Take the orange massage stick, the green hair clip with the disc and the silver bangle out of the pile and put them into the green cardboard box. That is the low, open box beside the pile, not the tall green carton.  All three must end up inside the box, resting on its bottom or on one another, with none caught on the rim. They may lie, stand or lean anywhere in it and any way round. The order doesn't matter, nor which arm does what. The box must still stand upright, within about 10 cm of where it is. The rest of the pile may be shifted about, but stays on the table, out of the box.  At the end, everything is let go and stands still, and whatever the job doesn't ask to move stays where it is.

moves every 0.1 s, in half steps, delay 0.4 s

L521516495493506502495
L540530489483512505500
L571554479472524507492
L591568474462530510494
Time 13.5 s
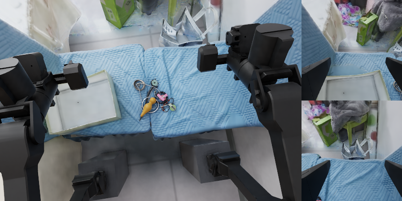C580 R548628313490566575599501513086 L435629297486564576598500518086

L603576470458534510488
L603578470457532512500
L603576470460532511489
L603574470460532511500
L600576471462532512489
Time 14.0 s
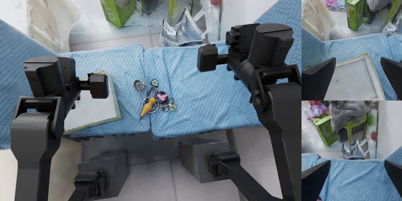C580 R548628313490566575599501513086 L451641292496578562600507498070

L600578471462532512500
L598580472462530510492
L593580472461530509500
L579572476468524507500
L564562481474520507500
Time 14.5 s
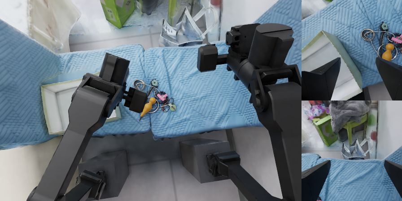C580 R548628313490566575599501513086 L477660284500595531594511467052

L543542488482514504500
L528528493489510502500
L514512497496506500500
L505504498
hold
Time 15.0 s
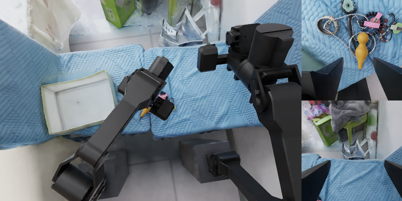C580 R548628313490566575599501513086 L496678277497600504584505446046

hold
L493520495
L486538491500502500500
L487552489
L494550493
L499538497
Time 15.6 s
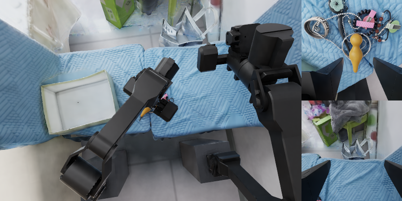C580 R548628313490566575599501513086 L498681276496600500582503442046

L500526500
L502512501500500500471
L500504500500500500471
L498500499500500500484
L500502500500500500493
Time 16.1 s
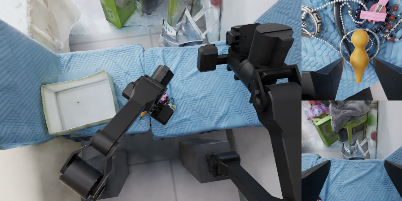C580 R548628313490566575599501513086 L496692274496600500581503442046

L500500500500500500493
L498500499500500500493
L500482500
L501464498
L491436501503496499490
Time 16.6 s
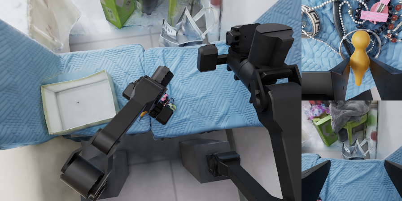C580 R548628313490566575599501513086 L496693274496600500581503442026

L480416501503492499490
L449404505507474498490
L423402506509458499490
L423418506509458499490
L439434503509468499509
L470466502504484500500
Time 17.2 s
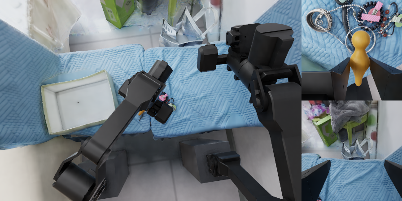C580 R548628313490566575599501513086 L493679275497600501584503445025

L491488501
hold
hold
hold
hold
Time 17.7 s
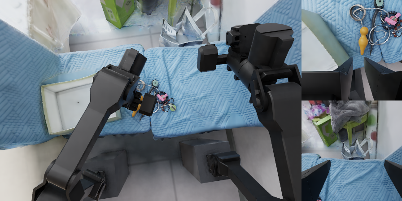C580 R548628313490566575599501513086 L480663276497600506595505469017

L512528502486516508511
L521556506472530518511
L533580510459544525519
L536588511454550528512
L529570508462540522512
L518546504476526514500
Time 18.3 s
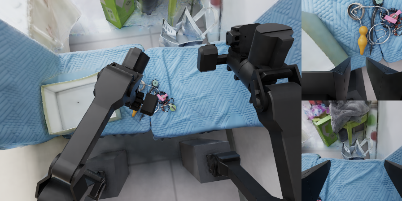C580 R548628313490566574599501513086 L481664276495600504594506467023

L509520505491510507500
L502508501
hold
hold
hold
